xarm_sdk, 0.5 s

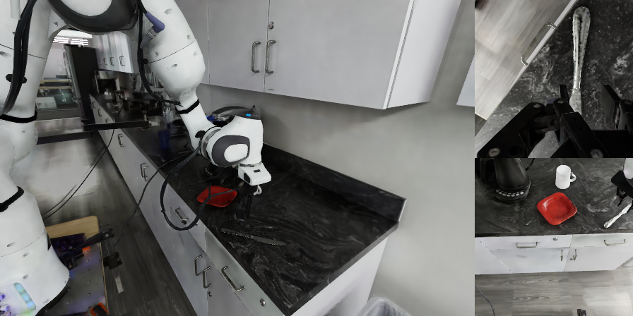R 550 -42 75, 1 1 -100, 77 64 1, 40. Camera 178 -562 545, 51 78 -37, 84 -54 2
arm.set_servo_cartesian([550.5, -41.7, 75.1, 179.6, 0.0, 130.1])
arm.set_gripper_position(387)

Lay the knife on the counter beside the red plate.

arm.set_servo_cartesian([550.3, -39.2, 39.6, 180.2, -0.2, 129.5])
arm.set_gripper_position(331)
